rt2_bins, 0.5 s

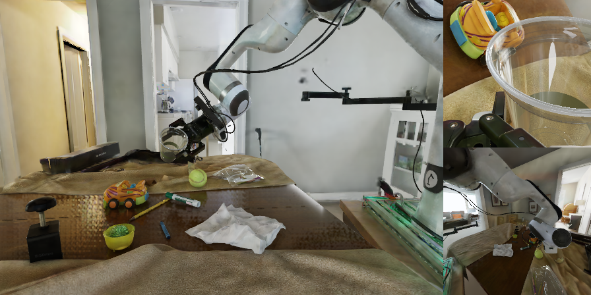R 710 -233 143, 71 52 -48, 68 -29 67, 77. Camera 405 545 282, 16 -97 -17, -99 -16 0

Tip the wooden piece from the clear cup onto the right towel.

0 123 178 123 152 158 160 32
